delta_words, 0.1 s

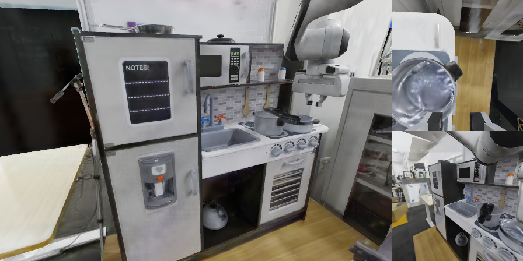R 466 156 751, 0 100 -1, 41 -1 -91, 25. Camera 290, -1 33 95, 100 3 0

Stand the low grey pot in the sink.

R right 5 down 41 away 4 ccw 3 open 4
